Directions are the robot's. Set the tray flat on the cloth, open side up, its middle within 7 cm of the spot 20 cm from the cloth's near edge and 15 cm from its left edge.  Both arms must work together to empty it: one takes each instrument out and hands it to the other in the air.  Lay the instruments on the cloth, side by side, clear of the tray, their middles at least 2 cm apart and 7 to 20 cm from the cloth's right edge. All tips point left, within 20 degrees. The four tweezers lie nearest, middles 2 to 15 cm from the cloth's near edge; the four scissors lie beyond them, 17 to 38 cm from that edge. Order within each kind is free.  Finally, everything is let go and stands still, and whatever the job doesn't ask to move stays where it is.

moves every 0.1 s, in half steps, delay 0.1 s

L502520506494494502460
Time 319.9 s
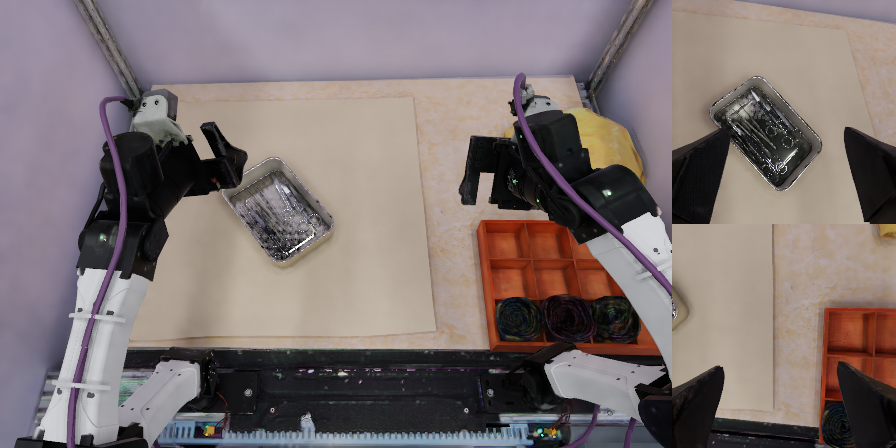C561 R556673361487569571599515504089 L446661370524534591594469487089

L503538510488490501460
L507578520474478505460
L508612529462468506486
L506640534447454509490
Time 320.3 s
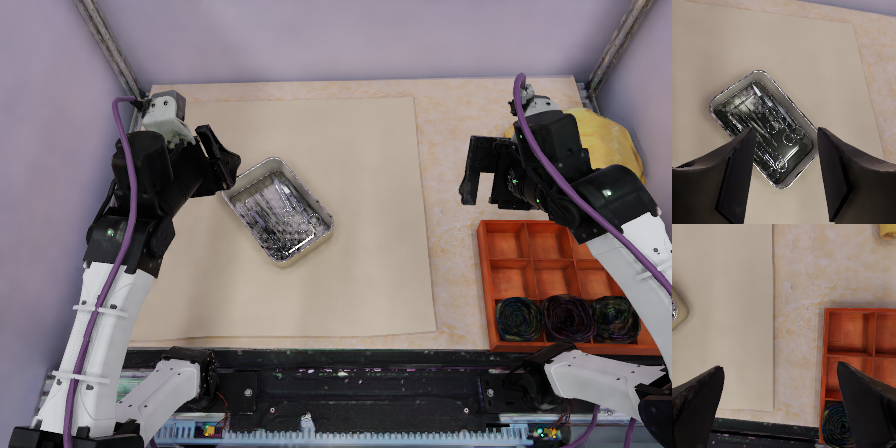C561 R556673361487569571599515504089 L448666372520540589595469492043

L498652534441442511500
L490646528437434512500
L485624521439430515500
L483584515447434513500
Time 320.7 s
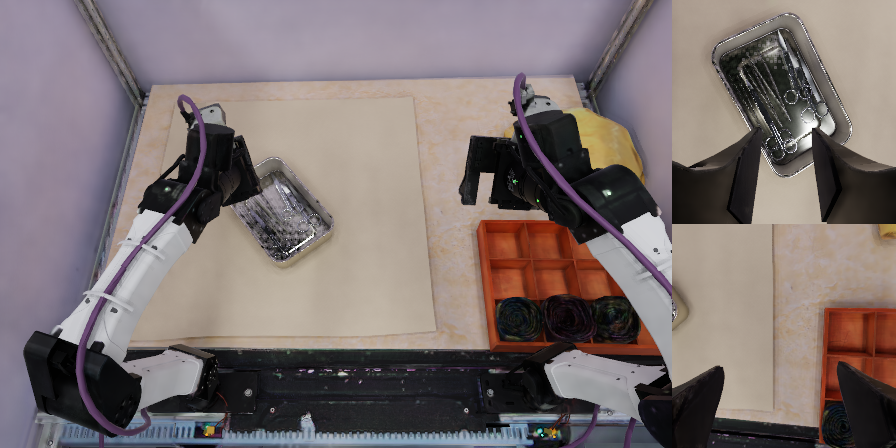C561 R556673361487569571599515504089 L451692377500569572595478521037

L481560509455438513500
L480542495463448512500
L481532487467456512500
L483518481473466511500
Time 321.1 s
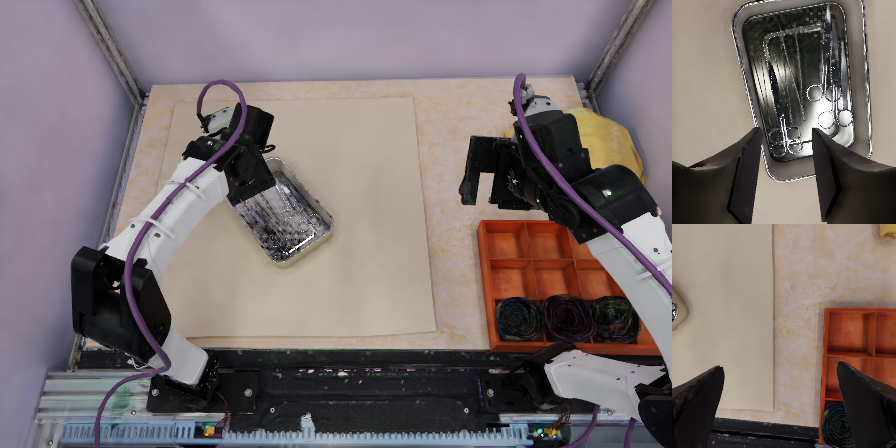C561 R556673361487569571599515504089 L451703380480584551587492549037

L485508483479474509500
L487500483488482507500
L489496485494490508500
L489492489498494508500
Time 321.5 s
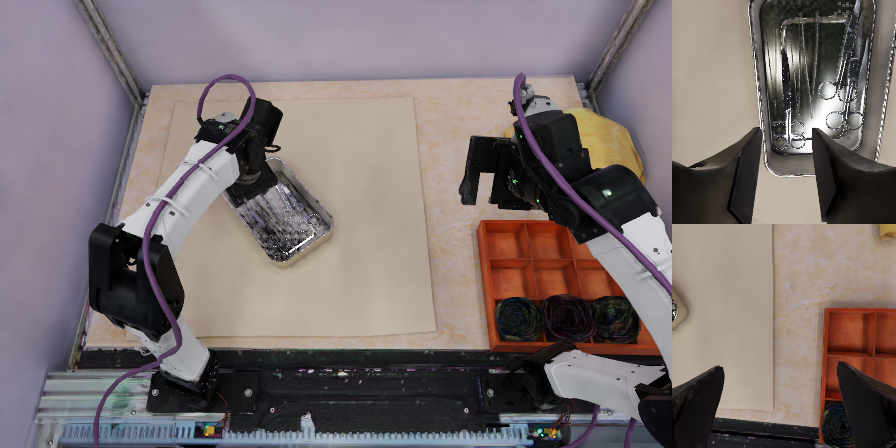C561 R556673361487569571599515504089 L450706379474588539581498558037

L490492493500496508500
L492490496500496506500
L492490496500496506500
L494492498500496506500
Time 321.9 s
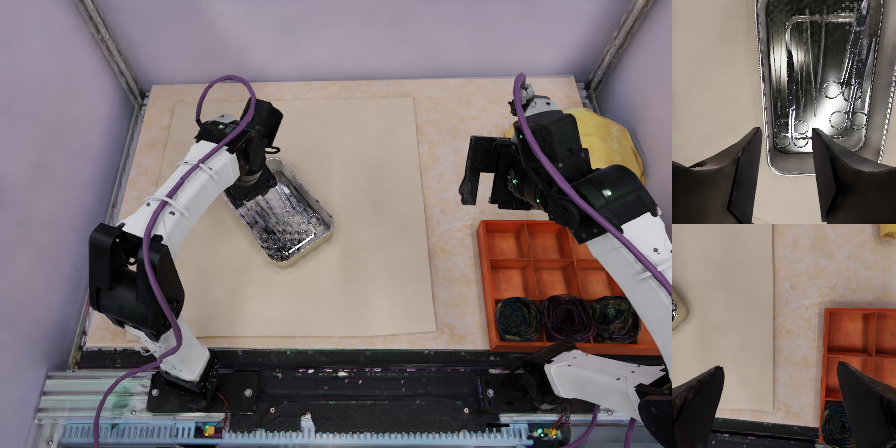C561 R556673361487569571599515504089 L450706378472588538580499560037

L496494500
hold
hold
hold
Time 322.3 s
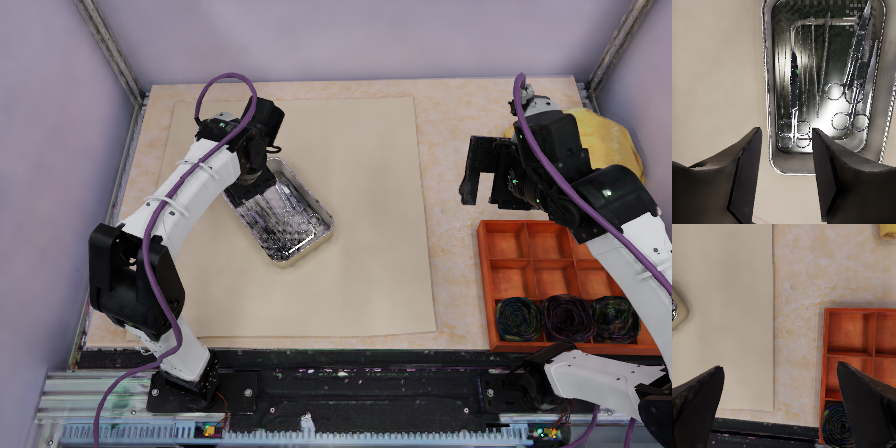C561 R556673361487569571599515504089 L449705378470587538579501561037

hold
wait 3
L496518498500502494500
L490536493499502488500
L481570487497502476500
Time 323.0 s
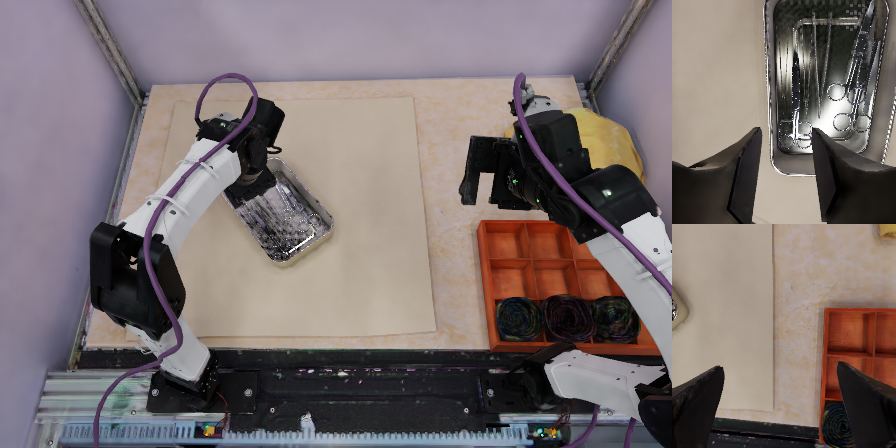C561 R556673361487569571599515504089 L449706378469587538579502561037

L477594479494504464500
L483590487498506458500
L498580502504508456500
L515560515510512467500
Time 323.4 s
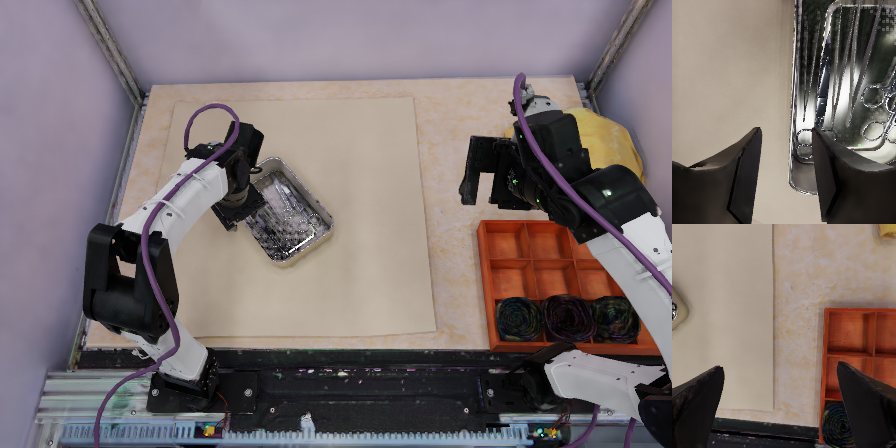C561 R556673361487569571599515504089 L444720373476593529577500564037

L521548517513512475500
L519538517513510483500
L513536515509508488500
L507532510507508490500
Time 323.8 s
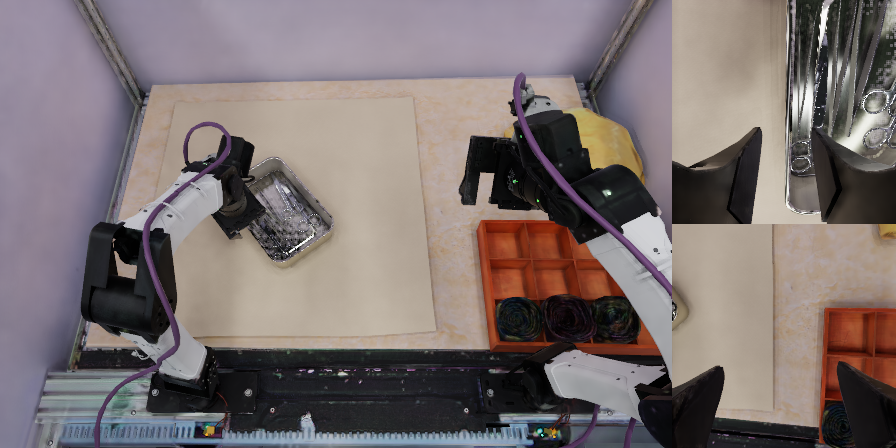C561 R556673361487569571599515504089 L445729373487594532578489562037

L506532506504506492500
L504530500502506494500
L502526498500506494500
L502518500500506494500
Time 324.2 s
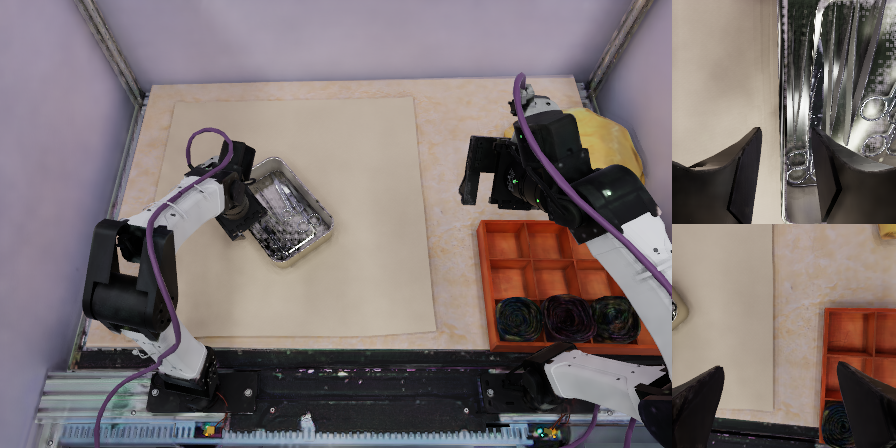C561 R556673361487569571599515504089 L445732375489593534578487561037

L502516498500506494500
L500514494500506496500
L500514494498506496500
L500514492498506496500
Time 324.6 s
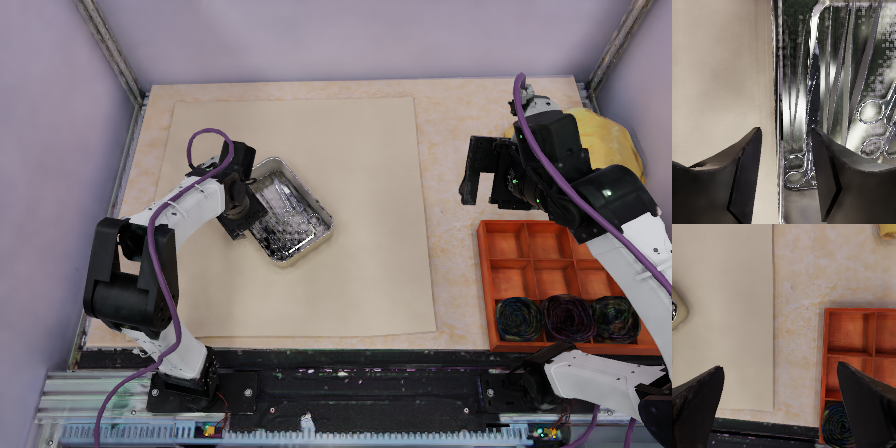C561 R556673361487569571599515504089 L446732375489593535578486561037

L500510494498504496500
L498506498
hold
hold
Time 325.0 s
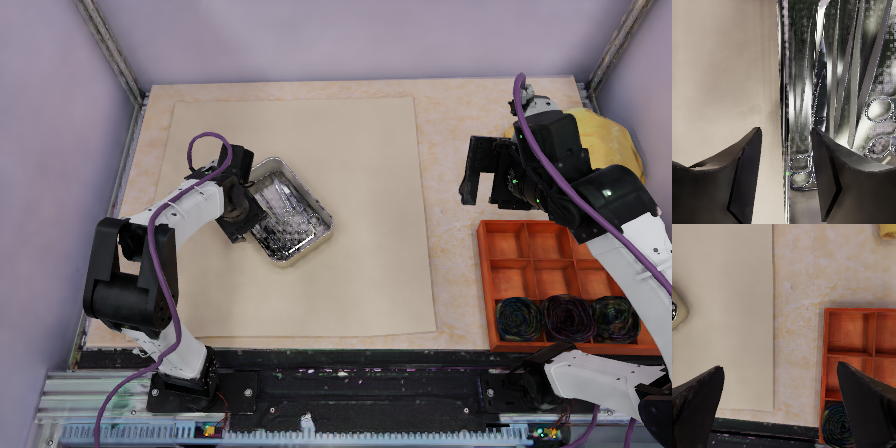C561 R556673361487569571599515504089 L446734374491594534579486560037

hold
hold
hold
L500500498500500500464
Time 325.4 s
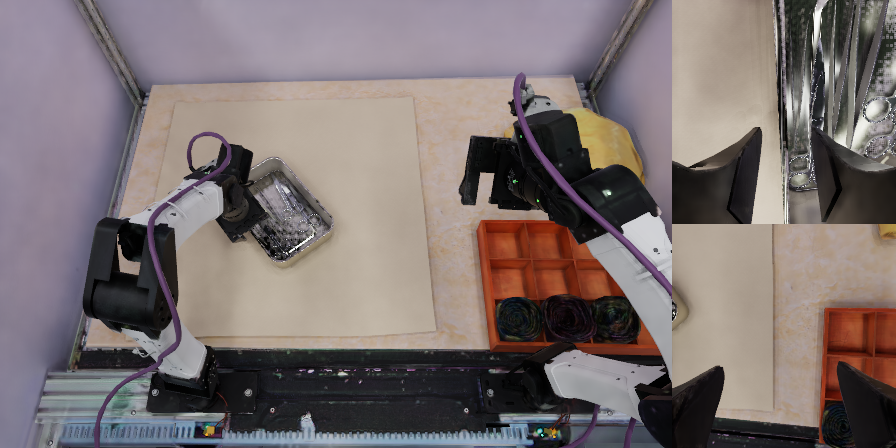C561 R556673361487569571599515504089 L446734375492593535579485559037

L500500498500500500464
L500500498500500500476
hold
hold
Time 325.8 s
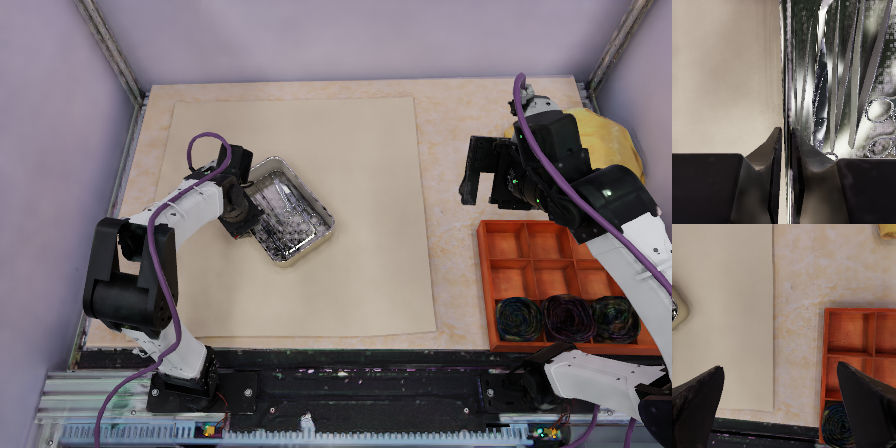C561 R556673361487569571599515504089 L445734374491594534579486559005

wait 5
L501492490496500500496
L497486480492502500496
L493470480492510498496
L487456477490520495496
L469442478494534494496
L457428488498546492496
L434424498507556490496
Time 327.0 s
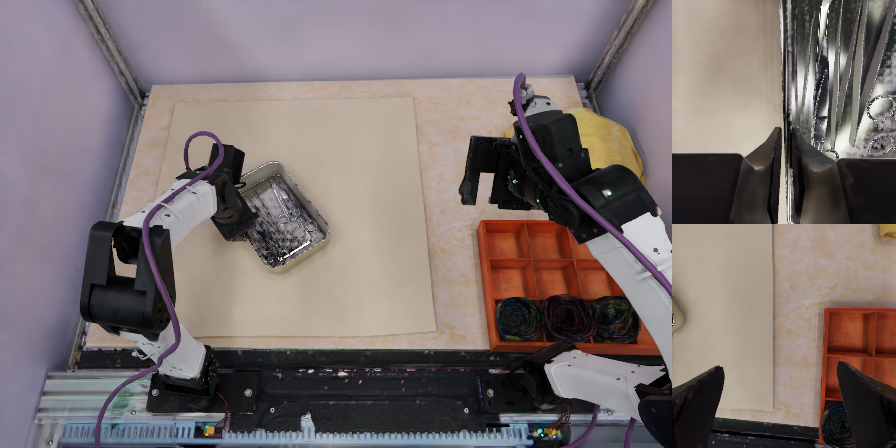C561 R556673361487569571599515504089 L442733371495595530583488554005

L419424511515562491496
L405434519521562491496
L400440528527562491496
L410450535528560494496
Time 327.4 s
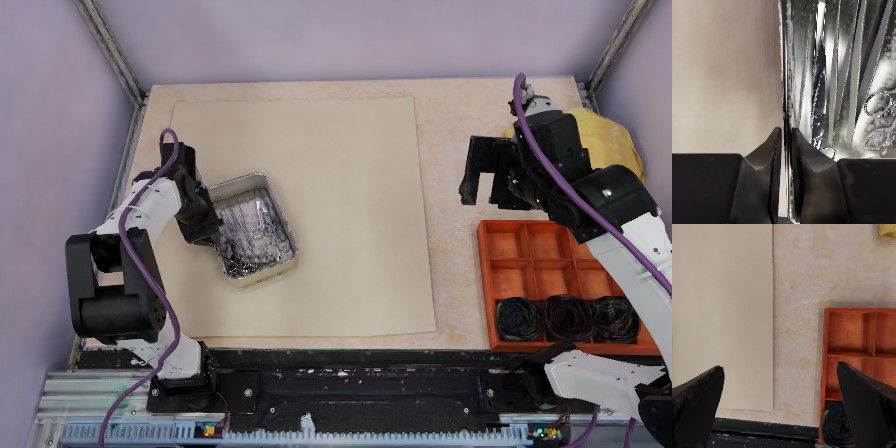C561 R556673361487569571599515504089 L426731366502597525592488536005

L422460542528558494496
L445472547526552495496
L461484546522544493496
L477490545520532493496
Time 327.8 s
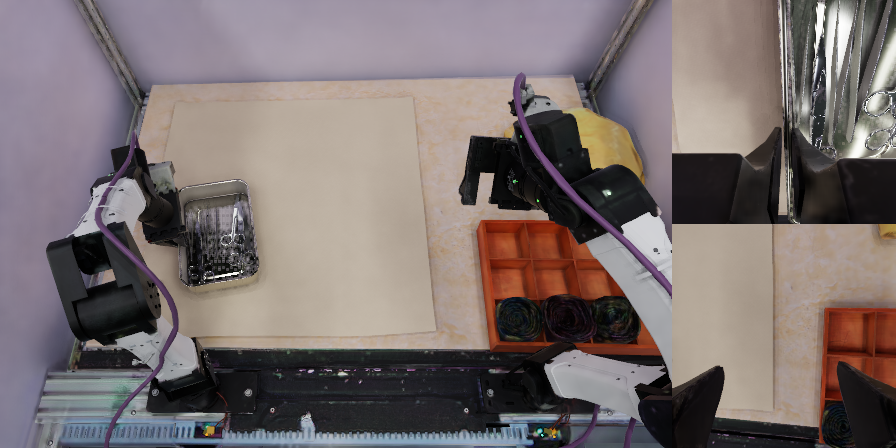C561 R556673361487569571599515504089 L410731366506596527598489516005

L485488547520522493496
L492486544518514495496
L494486542518510497496
L492488540516508499496
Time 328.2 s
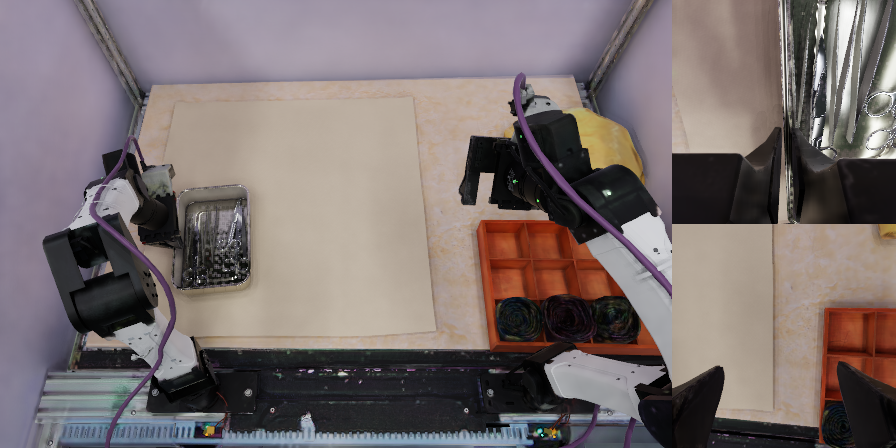C561 R556673361487569571599515504089 L409733367512595528599485508005

L492490538516506501496
L492494538516506501496
L492498536514504501496
L494500530512504501496
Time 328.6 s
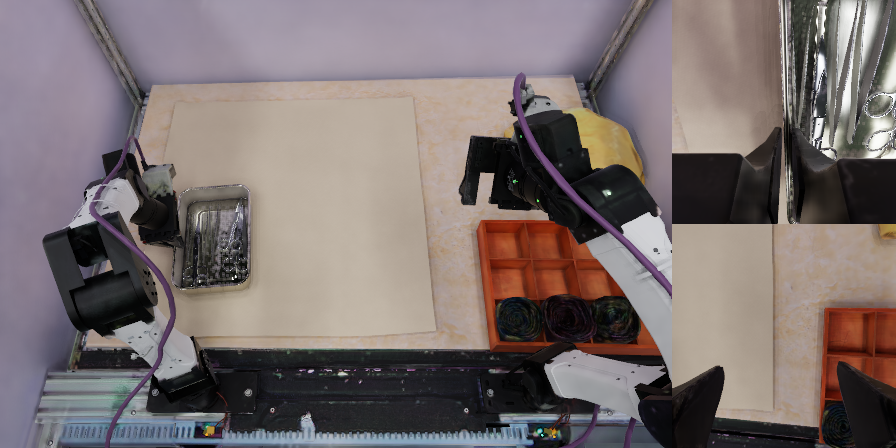C561 R556673361487569571599515504089 L409734367513595529599485507005

L495502526510502499496
L495500522510502499496
L495500524510502499496
L495500524510502501496
L495500522510502501496
L495500524510502501496
L495500524510502501496
L495500522508502500496
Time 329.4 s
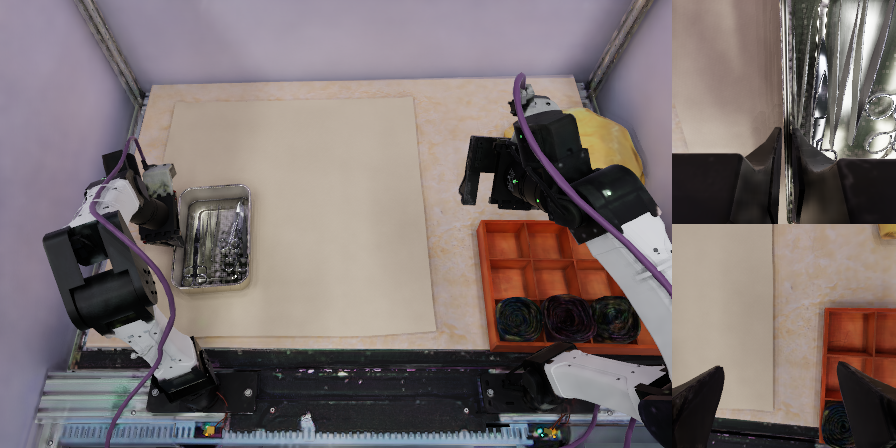C561 R556673361487569571599515504089 L408734368513595530599484506005

L497500520508502500496
L497500514
L498500508
hold
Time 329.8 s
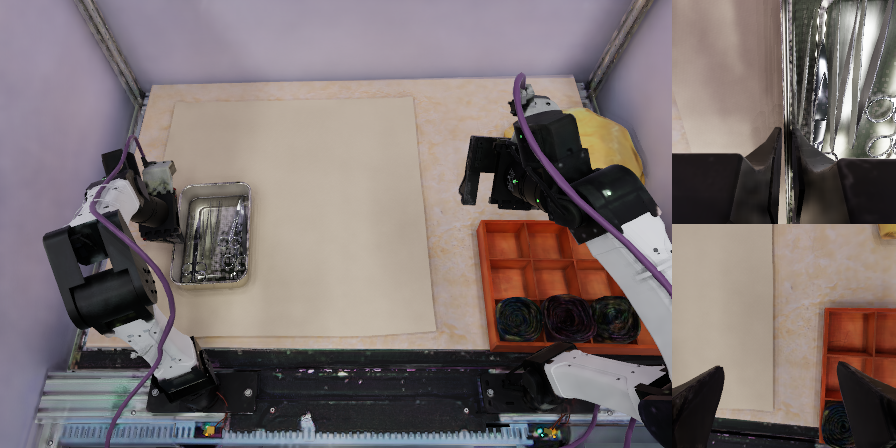C561 R556673361487569571599515504089 L408734370513593533599485504005

hold
hold
hold
L500500498498498500519
L500500498498498500519
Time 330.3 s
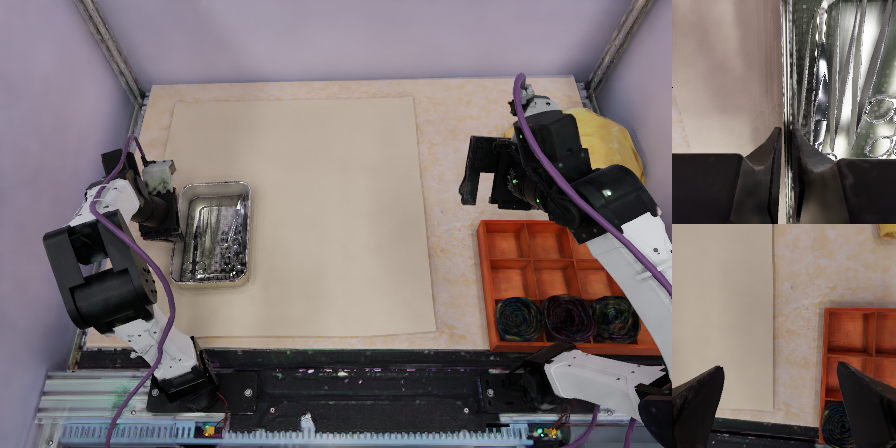C561 R556673361487569571599515504089 L408734371513593534599485504006

L500500498498498500517
L503500490
L505498488494500498500
L505498488494500498500
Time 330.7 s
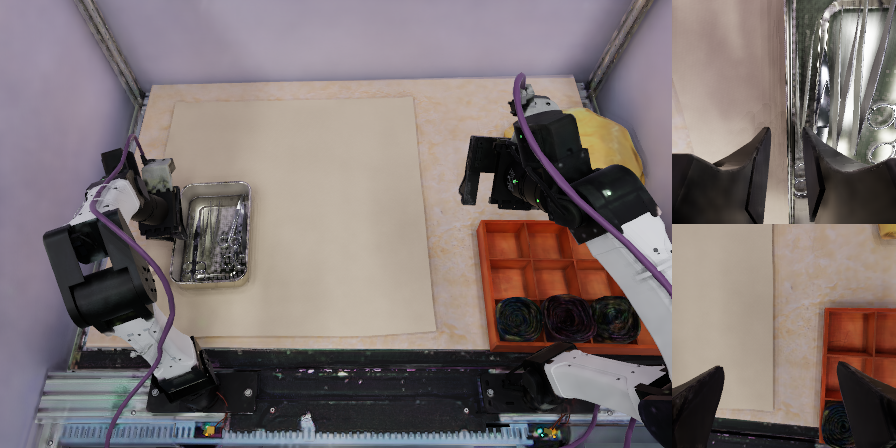C561 R556673361487569571599515504089 L407734372513593536599485504023

L505498488494500498500
L503486490500498500500
L498472494506498502500
L494446496516496507500
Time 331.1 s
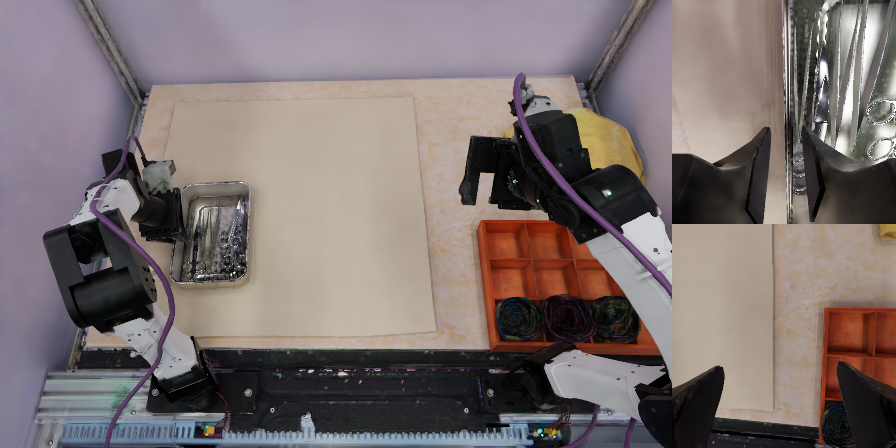C561 R556673361487569571599515504089 L408734371513593534599485504023

L490420497526496509500
L513406491517496515500
L539412482503498518500
L574460470485498517500
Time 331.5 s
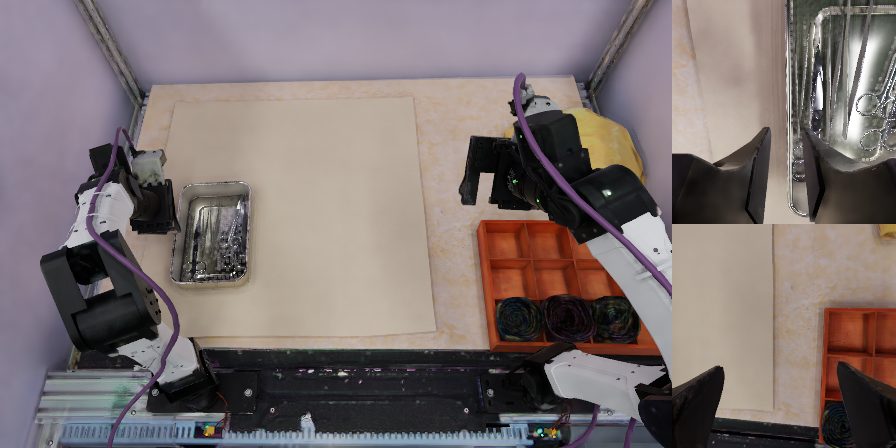C561 R556673361487569571599515504089 L407724371508590543599489505023

L594496467477498517500
L580530466479494517500
L558550465483488515500
L530558470489486513500
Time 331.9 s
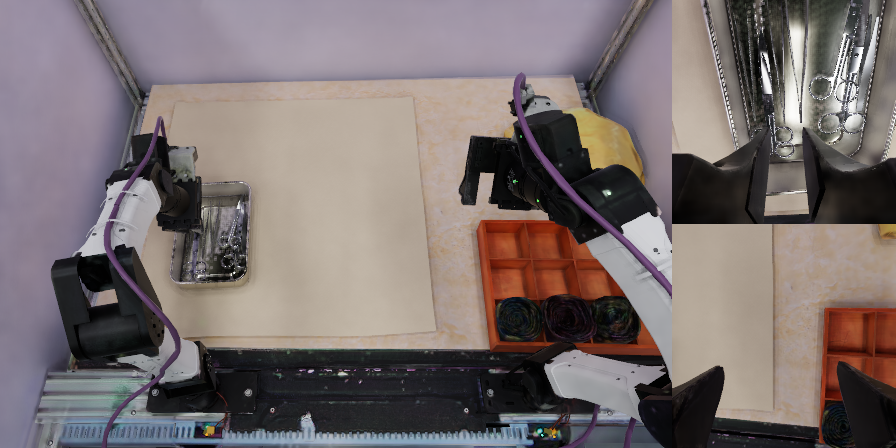C561 R556673361487569571599515504089 L421722369505593535600494501023

L513554485497488512500
L502540502505492510500
L497532510508494508500
L497522510506496506500
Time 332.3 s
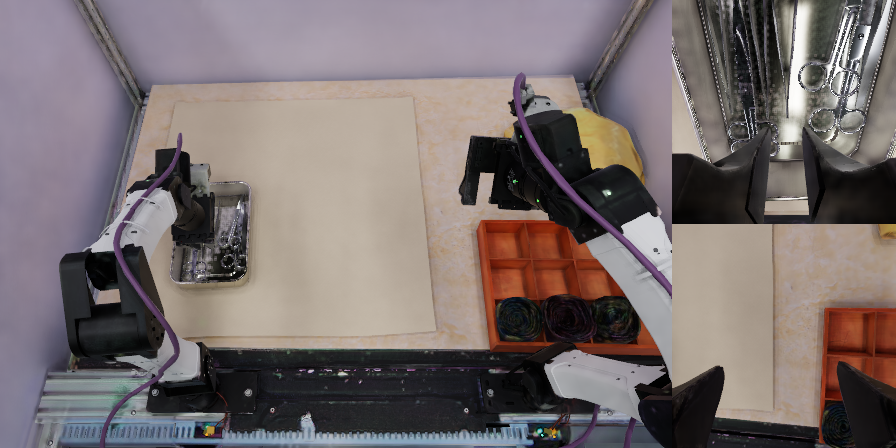C561 R556673361487569571599515504089 L424729364501595530600497505023

L499516510506498506500
L500512506504498506500
L500510504502498506500
L500510500
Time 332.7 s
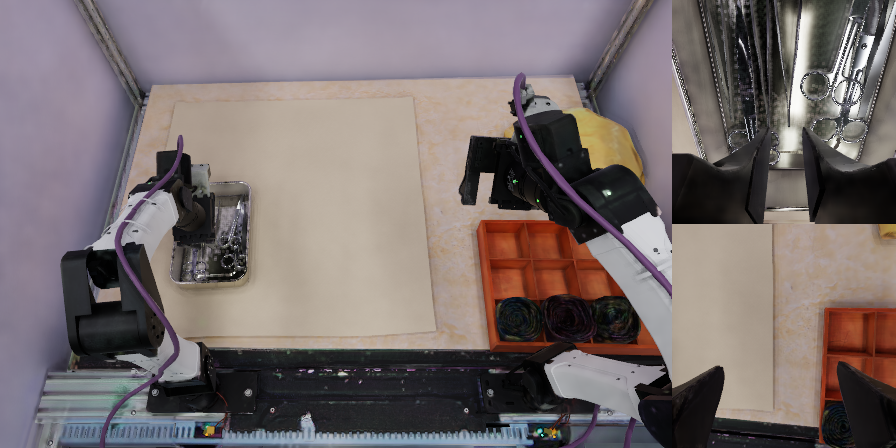C561 R556673361487569571599515504089 L424731365501595532600497506023

L500510500
L500508500
L500506500
hold
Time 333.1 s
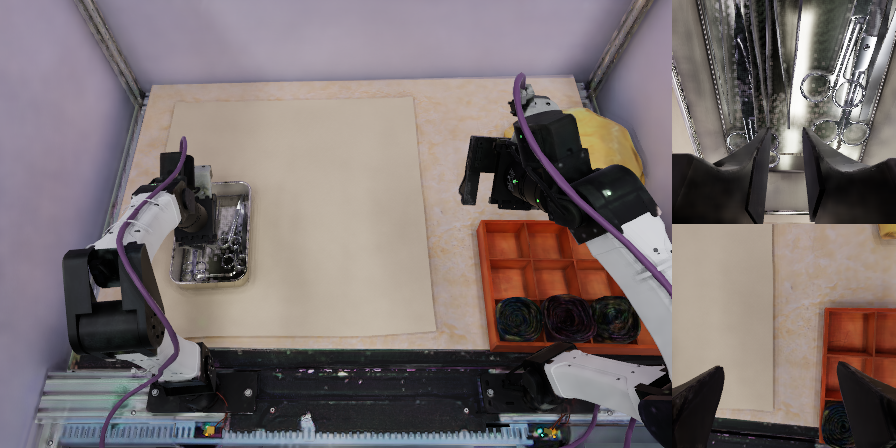C561 R556673361487569571599515504089 L424732365499595532600499506023

hold
hold
hold
hold
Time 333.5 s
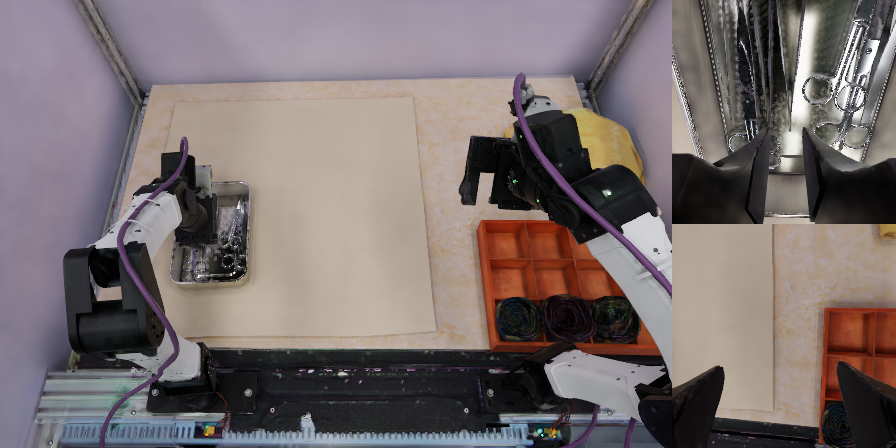C561 R556673361487569571599515504089 L424732366498595533600500507023

L502512502500502498492
L504520506500502498492
L504520506500502500493
L504512506
L504502508
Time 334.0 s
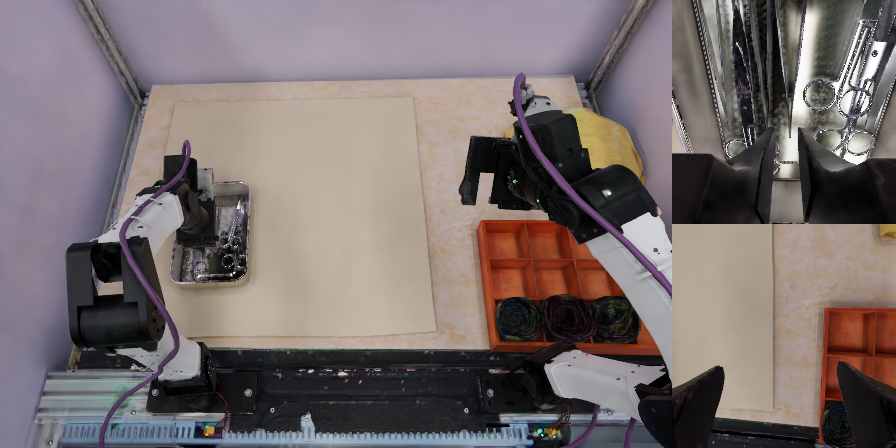C561 R556673361487569571599515504089 L424734366498595531600500507016

L502504506
L500510504
L500514502
L500516502
